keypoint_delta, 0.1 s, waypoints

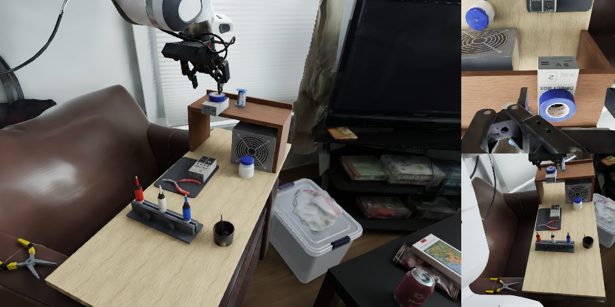R -60 251 788, 11 95 30, -92 -2 39, 83. Camera 744, 2 52 85, 100 -4 0

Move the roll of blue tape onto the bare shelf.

R507488526502499495500503490
